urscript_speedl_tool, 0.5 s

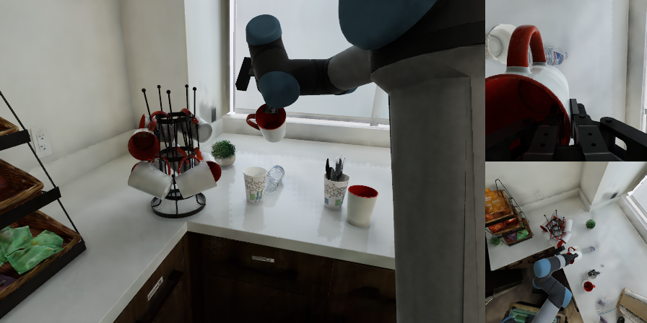R 96 162 878, 19 70 69, 25 -71 66, 5. Camera 515, 0 35 94, 100 -1 0

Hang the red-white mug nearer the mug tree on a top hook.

speedl(in_tool([0.185, 0.048, -0.119, -0.99, 0.19, 0.19]), a=5)
rq_move(254)
